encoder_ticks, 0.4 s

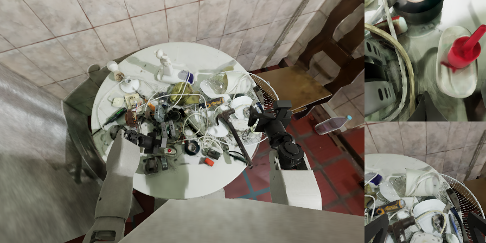R joints 32 -4 -3 125 -4 -27 1, 439 -251 306, 92 0 -40, 0 -100 1, 89. L joints -11 8 0 -80 -45 -23 76, 362 147 16, -3 -65 -76, -99 14 -7, 0. Torso joints -135. Base. Head 0 69. Camera 160 58 914, 35 -1 -94, -1 -100 0
2407,2007,2011,3468,2006,1745,2060,89,1927,2141,2043,1138,1531,1789,2908,0,-135,0,0,2048,2048,2834

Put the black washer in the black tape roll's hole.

2407,2007,2011,3468,2006,1745,2060,90,1921,2152,2054,1137,1543,1776,2914,0,-135,0,0,2048,2048,2834
